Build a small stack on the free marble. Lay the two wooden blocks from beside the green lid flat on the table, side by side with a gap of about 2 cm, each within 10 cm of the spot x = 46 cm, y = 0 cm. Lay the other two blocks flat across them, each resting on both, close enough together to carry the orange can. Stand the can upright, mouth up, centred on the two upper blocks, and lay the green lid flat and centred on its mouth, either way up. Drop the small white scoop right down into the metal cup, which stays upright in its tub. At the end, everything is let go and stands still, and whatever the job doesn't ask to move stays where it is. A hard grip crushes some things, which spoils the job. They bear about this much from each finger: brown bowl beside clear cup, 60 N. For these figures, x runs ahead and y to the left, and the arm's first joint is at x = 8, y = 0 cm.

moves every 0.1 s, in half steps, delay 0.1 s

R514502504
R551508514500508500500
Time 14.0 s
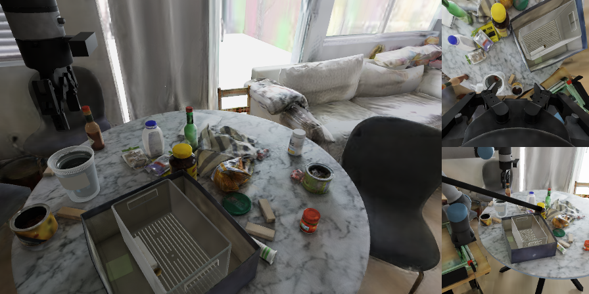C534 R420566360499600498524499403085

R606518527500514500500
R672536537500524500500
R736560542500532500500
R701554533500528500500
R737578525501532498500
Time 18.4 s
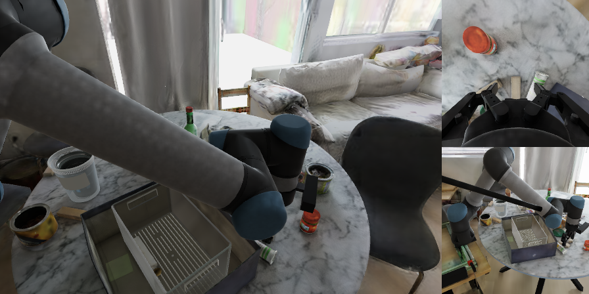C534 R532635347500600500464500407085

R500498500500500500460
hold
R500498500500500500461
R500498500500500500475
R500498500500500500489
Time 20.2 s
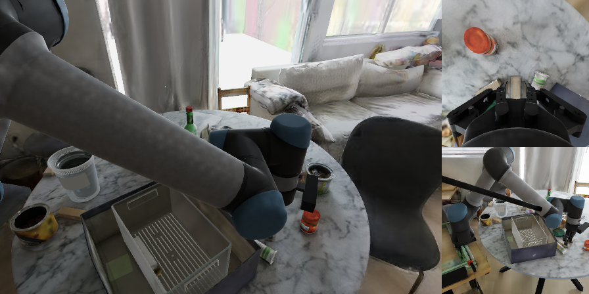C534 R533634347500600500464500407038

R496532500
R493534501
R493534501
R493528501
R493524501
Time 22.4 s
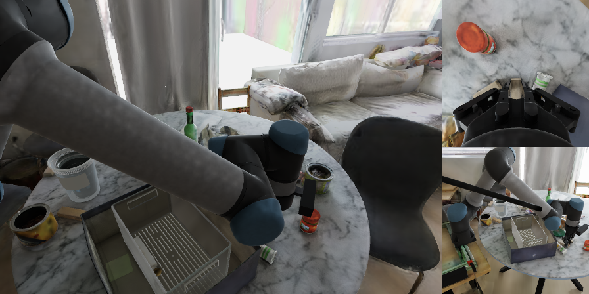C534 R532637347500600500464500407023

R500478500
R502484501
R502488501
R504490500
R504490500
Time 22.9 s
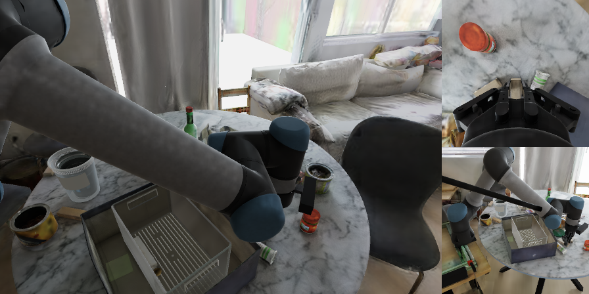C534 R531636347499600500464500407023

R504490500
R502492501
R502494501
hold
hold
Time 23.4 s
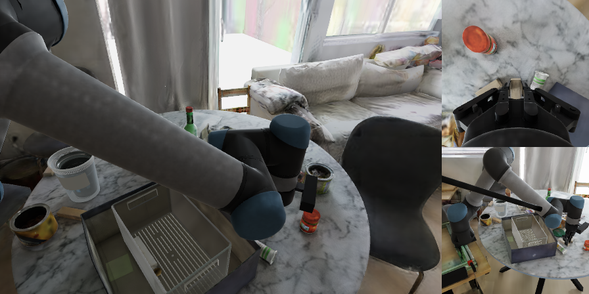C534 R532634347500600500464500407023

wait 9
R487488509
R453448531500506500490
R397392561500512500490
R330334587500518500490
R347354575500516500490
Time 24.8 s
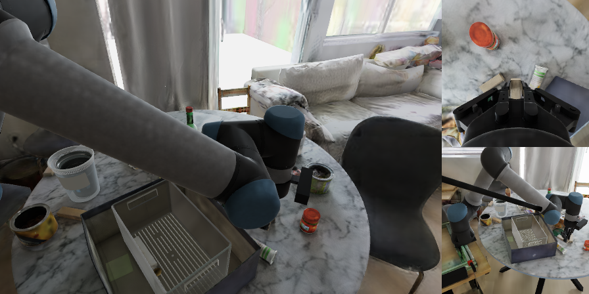C534 R527629351500600500462500407023

R297330583500520500490
R344376558500516500490
R294358560500520500490
R257352556499524502490
R296382541499520502490
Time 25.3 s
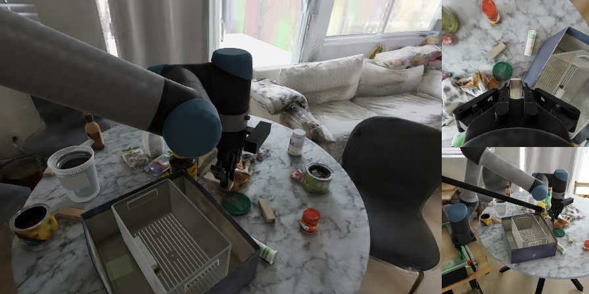C534 R501606362500600500453500412023

R278386532499520502490
R291406519500518500490
R321426510500516500490
R370450504500512500490
R419472500500506500490
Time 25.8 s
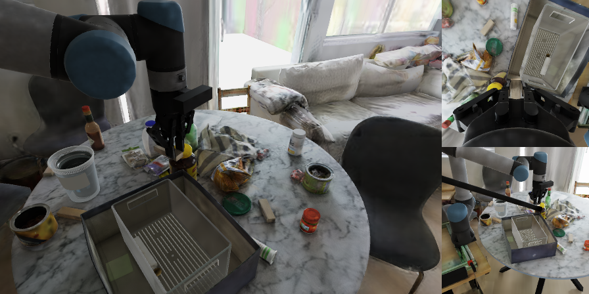C534 R470589367500600500445500417023

R456488500
R477496498
R487500499
R492500498
R496502498
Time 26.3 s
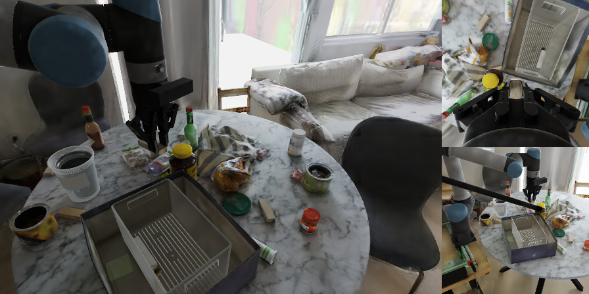C534 R462586368500600500443500418023

hold
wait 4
R498512504
R487548514
R468598527
R443652538
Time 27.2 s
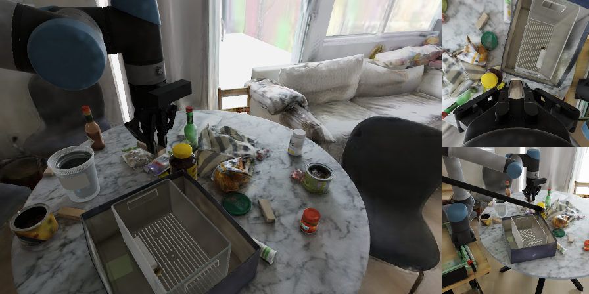C534 R462587368500600500443500418023

R414696544
R385722540
R401676529
R386674518
R378658508
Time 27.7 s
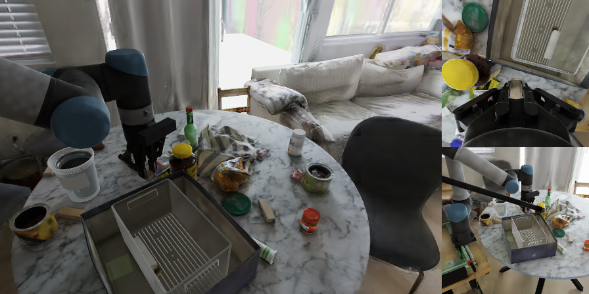C534 R449614374500600500443500418023

R379646500
R394616495
R426580494
R453546496
R475524497
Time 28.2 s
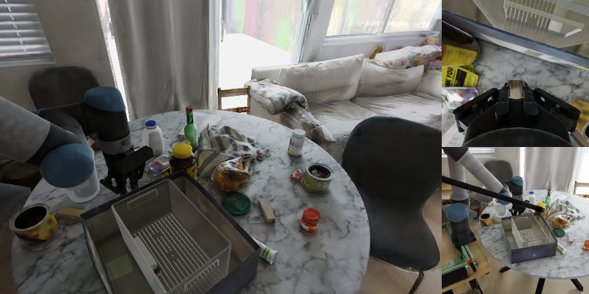C534 R434634374500600500443500418023

R489512499
R496506500
R497504501
hold
hold
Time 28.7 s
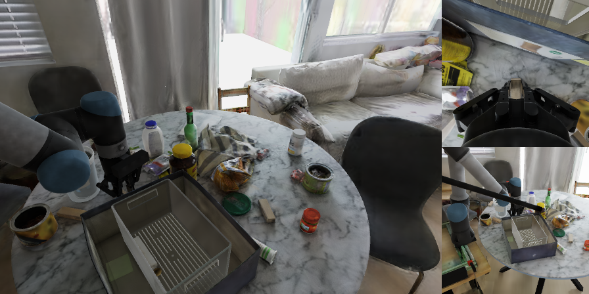C534 R431636374500600500443500418023

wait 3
R502504501
R502510501
R502516501
R500518500
R500516500
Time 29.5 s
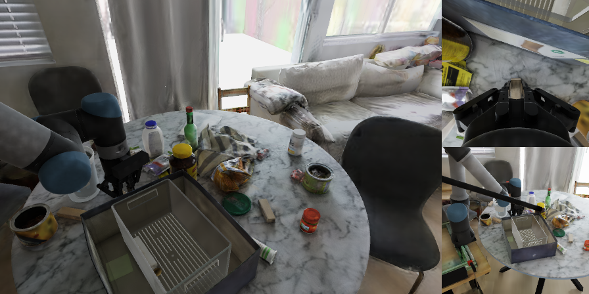C534 R431637374500600500443500418023

R501510498
R501506498
R499506497499500502514
R497506497499500502513
R497506497499500502513
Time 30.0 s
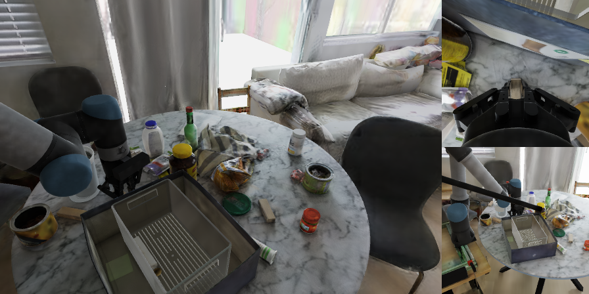C534 R432638374501600500443501418023

R497506497499502502513
R497506497499502502513
R499504497
hold
hold
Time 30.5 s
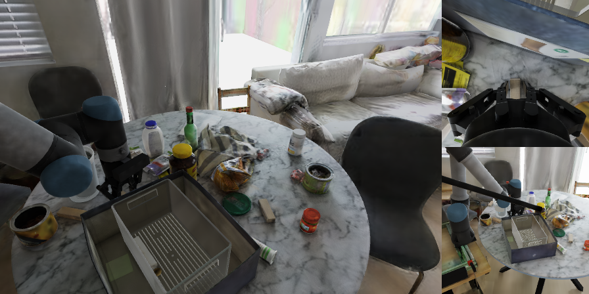C534 R431639374500600500443500418036

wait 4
R499486502
R499474502
R501462503
R503458503
R503464503
R503474503
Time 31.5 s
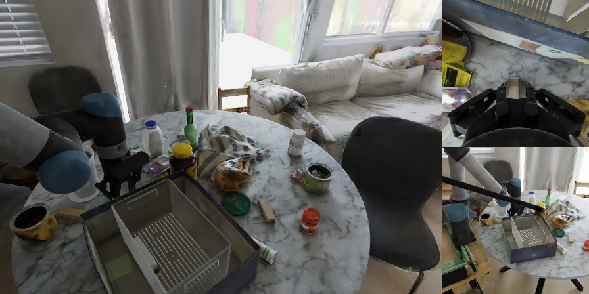C534 R431636373499600499442499418036

R505482504
R505488504
R505492504
R505492504
R505494504
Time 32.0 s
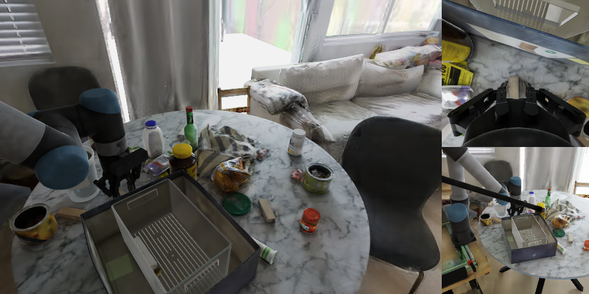C534 R431634373499600499442499418036

R503496503
hold
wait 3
R506494501500504500500
R528474502500518500500
R556444504500536500500
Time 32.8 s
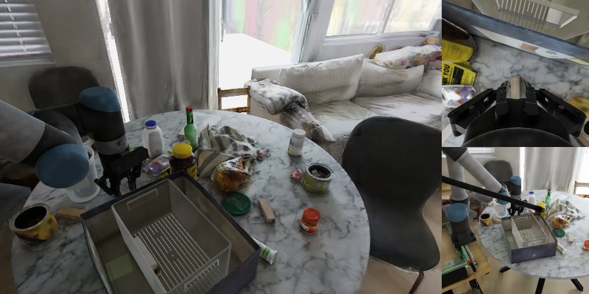C534 R432633374500600500442500419036

R585410502500558500500
R609376497500578500500
R621348490500592500500
R621330481500600500500
R612328472500598500500
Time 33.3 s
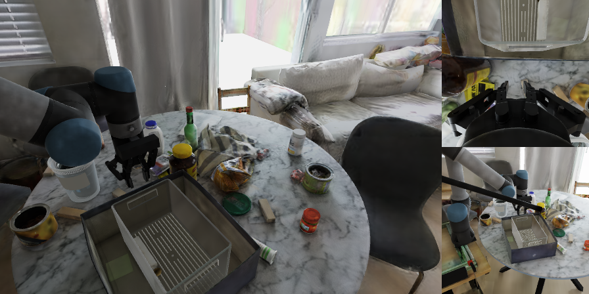C534 R442621375500600500424500436036

R594342468500588500500
R568374472500568500500
R543416478500546500500
R525450485499528502500
R513474491499514502500
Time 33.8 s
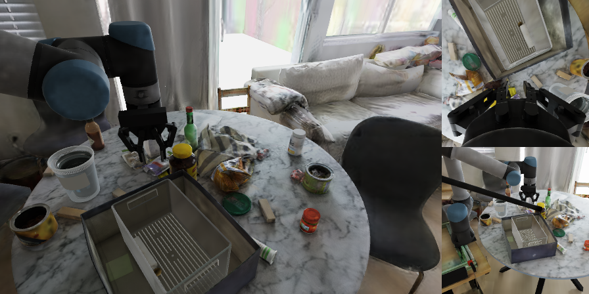C534 R457598371500600500403500476036

R508488493499508502500
R504494495
R503498495
hold
hold
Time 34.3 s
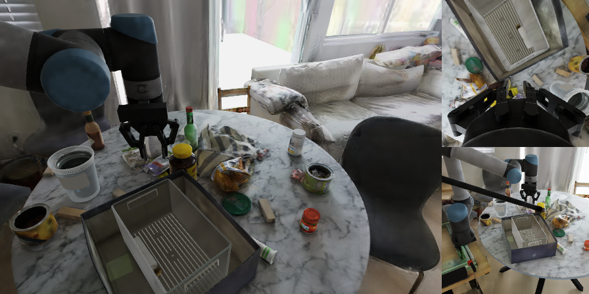C534 R458595370500600500402500481036

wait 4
R512504503
R547510508
R598522516
R660540521
R717564520
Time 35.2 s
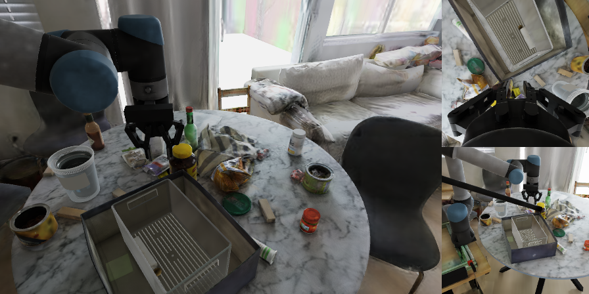C534 R463596371500600500402500481036

R762594515
R713584510
R729608499
R734632489
R686610488
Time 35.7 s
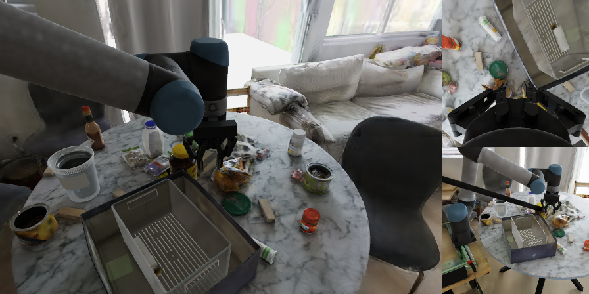C534 R493606373500600500402500481036

R693630478
R681636471
R666636468
R634618471
R591586478
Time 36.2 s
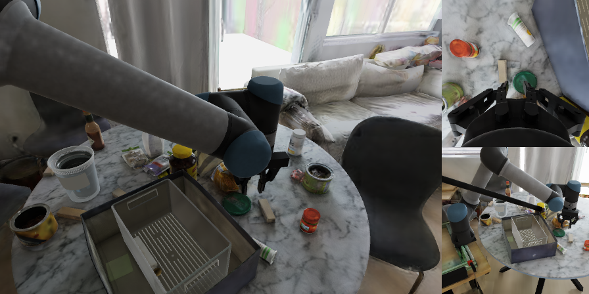C534 R525626370500600500402500481036

R555556486
R530532492
R515518496
R507510499
hold
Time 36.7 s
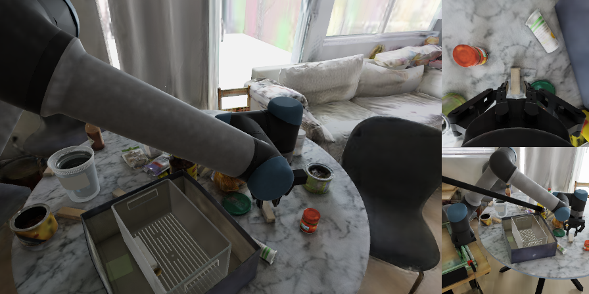C534 R534634367500600500402500481036

R497500503
R495496502
R495496502
R495496502
R495496502
R495494502
R497496503
R497496501
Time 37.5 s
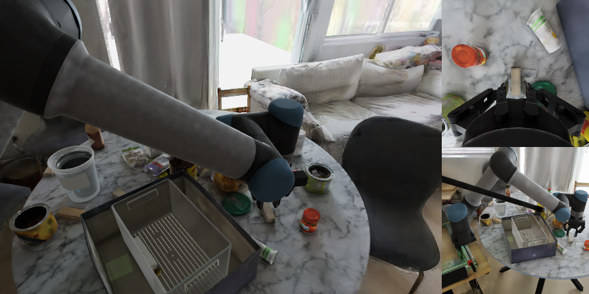C534 R534635367500600500402499481036

hold
hold
hold
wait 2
R500510500500500500510
R502518501500500500510
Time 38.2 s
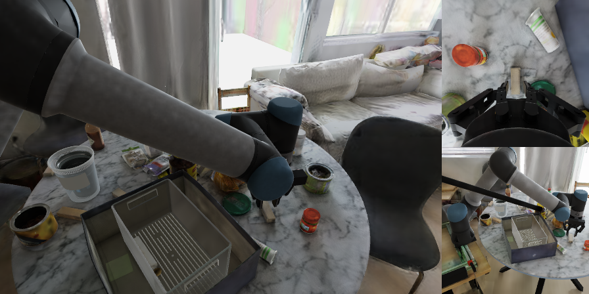C534 R534634368500600500402500481036

R502522501500500500510
R502528501500500500510
R500530500500500500505
R500532500
R500528500
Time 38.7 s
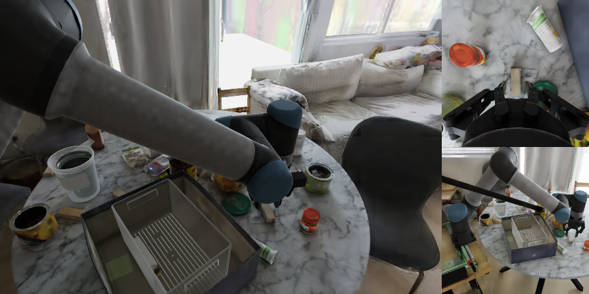C534 R534636368500600500402500481046

R500522500
R500518500
R500514500500500500460
R500510500500500500460
R500506500500500500460
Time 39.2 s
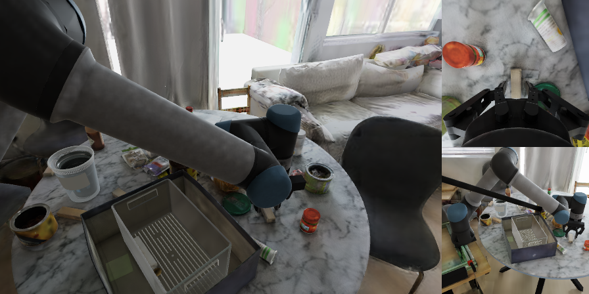C534 R534638368500600500402500481046

hold
R500500500500500500461
R500498500500500500476
R500498500500500500477
R500498500500500500477
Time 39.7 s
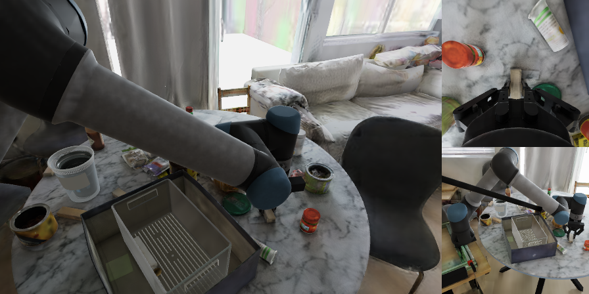C534 R534639368500600500402500481023

R500498500500500500477
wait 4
R499488497
R498476495
R498464490
R499454488
R501458489
R502466490
R503476493
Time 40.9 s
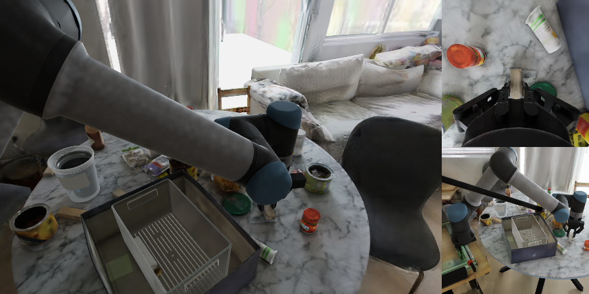C534 R533636367500600500402499481023

R504484495
R506488496
R506490496
R505492498
R504496500
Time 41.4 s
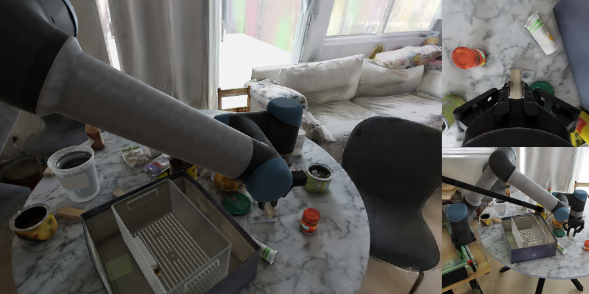C534 R533634366500600500402500481023

R503498499
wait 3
R491492505500496500490
R466464511500488500490
R426424517500476500490
R376380525499462502490
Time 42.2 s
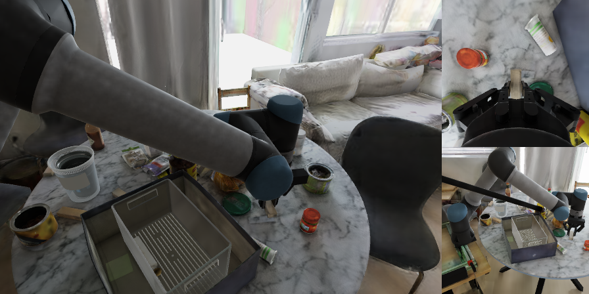C534 R533631366501600500402501480023

R322344528499448502490
R346372524499454502490
R310360521499446502490
R278358513499440502490
R316390508499450502490
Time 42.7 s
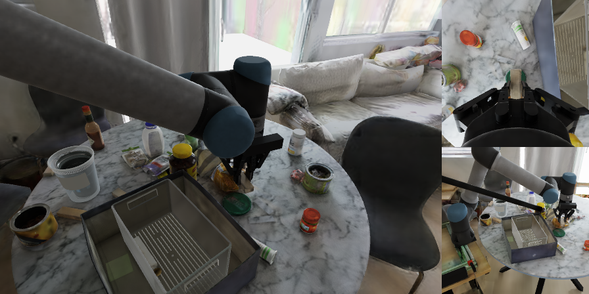C534 R512611370501600500409501458023

R284388500499444502490
R266396492499440502490
R311424490499452502490
R298430484499448502490
R305446479499450502490
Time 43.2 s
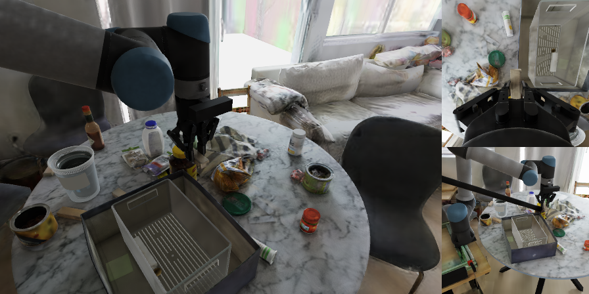C534 R481593370501600500425501434023

R316456475499454502490
R347470478499462502490
R393484484499474502490
R434494490499484502490
R463502494499492502490
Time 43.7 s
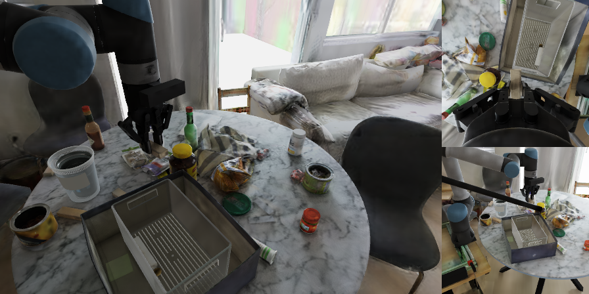C534 R458586367501600500440501420023

R479504497
R486506498
R489508499
R491506500
R496506500
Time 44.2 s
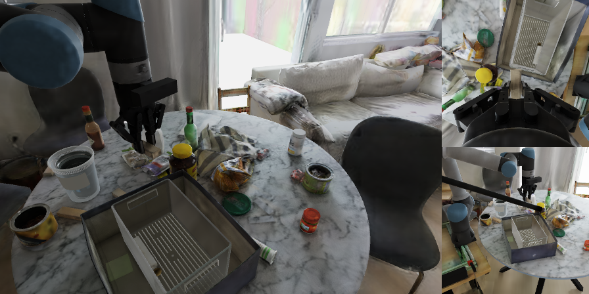C534 R455586366501600500442500418023

R497504501
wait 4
R501512507
R498544523
R489590548
R471640573
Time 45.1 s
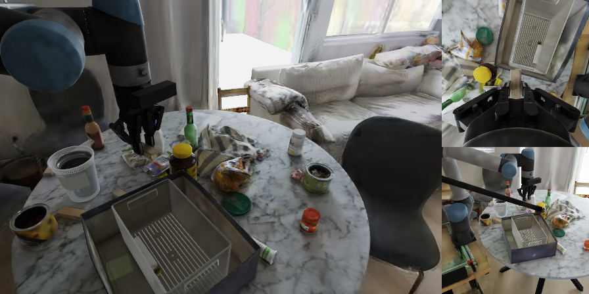C534 R454588367500600500442500418023

R449684591
R425714597
R402724594
R418674568
R409660555
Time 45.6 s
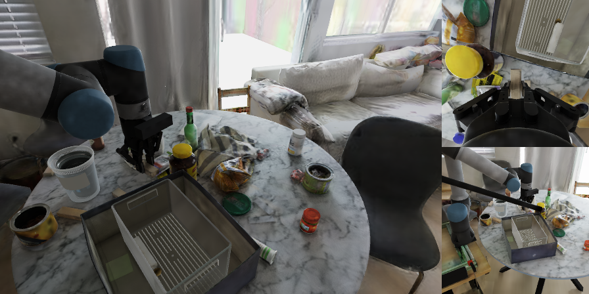C534 R448611379500600500442500418023

R413636541
R425608529
R447576520
R466546511
R482524505
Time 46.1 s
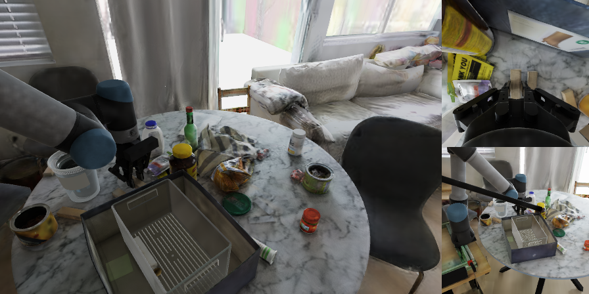C534 R435634386500600500442500418023

R492512503
R497506501
hold
hold
hold
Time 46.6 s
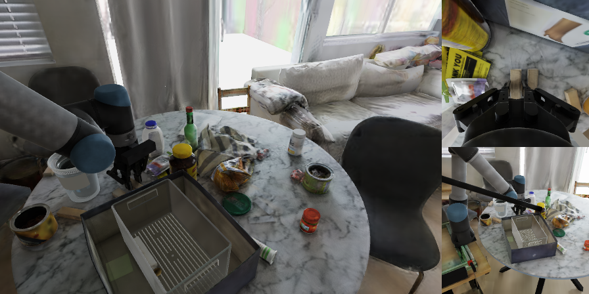C534 R433636387500600500442500418023

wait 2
R500504500
R500510500
R500514500
R500518500
R500516500
R500512500
R500508500500500500514
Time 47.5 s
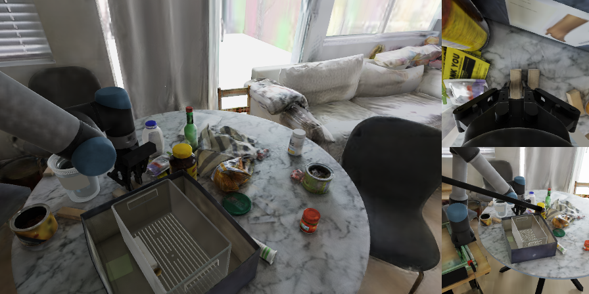C534 R433638387500600500442500418023

R501504498500500500513
R500502500500500500513
R500500500500500500513
R500500500500500500513
hold
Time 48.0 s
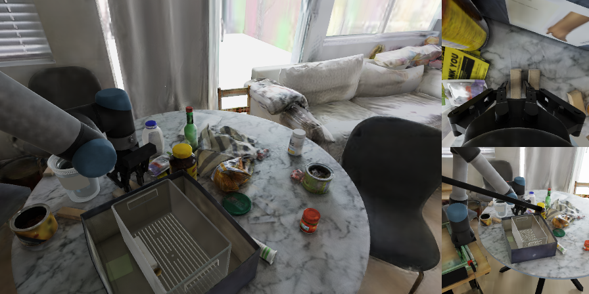C534 R433639387500600500442500418036

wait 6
R501488498
R501476498
R499464497
R502454496
R503454499
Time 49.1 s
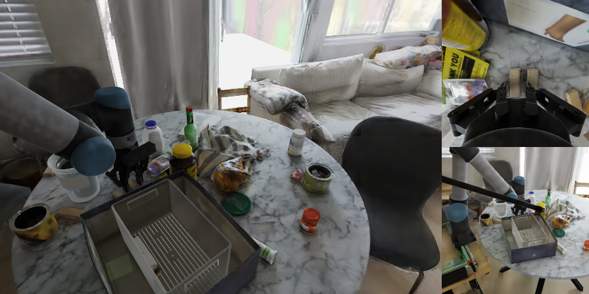C534 R432637386500600500443499418036

R504464500
R504474500
R505484503
R505488503
R505492503
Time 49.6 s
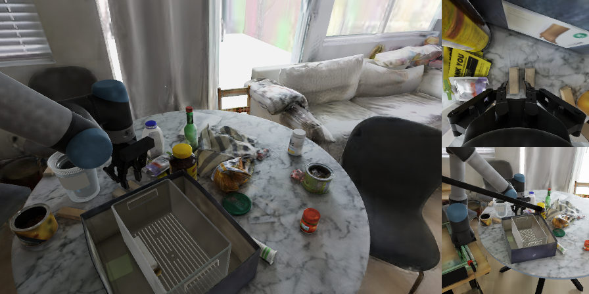C534 R432633386500600499443499418036

R505492503
R505494503
R504496502
hold
hold
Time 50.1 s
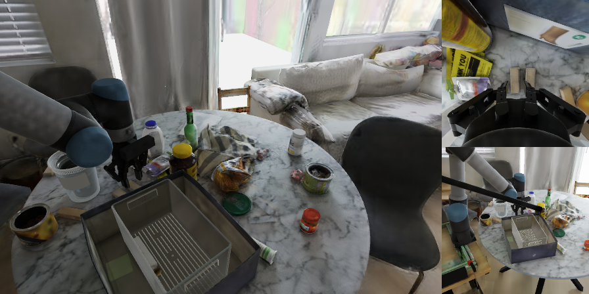C534 R433632386500600500442500418036

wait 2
R494500493499496502500
R479500473499488506500
R459500446501478512500
R433500416502466519500
R407504391504454524500
R386508379507448528500
